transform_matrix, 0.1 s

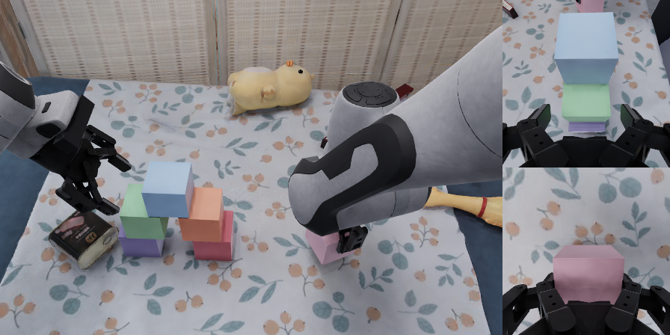R 415 -106 82, 0 0 -100, -90 -44 0, 65. L 420 270 172, 2 -60 -80, -100 -1 -1, 85. Camera -56 23 804, 65 3 -76, 6 -100 1
right matrix: 0.442 -0.897 0.001 0.415 -0.897 -0.442 0.001 -0.106 0.000 -0.001 -1.000 0.082; gripper: 0.065
left matrix: 0.000 -1.000 0.018 0.420 -0.799 -0.011 -0.601 0.270 0.601 -0.014 -0.799 0.172; gripper: 0.085

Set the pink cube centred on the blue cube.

right matrix: 0.410 -0.912 -0.001 0.413 -0.912 -0.410 0.001 -0.106 -0.001 0.000 -1.000 0.123; gripper: 0.025
left matrix: 0.003 -1.000 0.013 0.419 -0.798 -0.010 -0.602 0.289 0.602 -0.009 -0.798 0.194
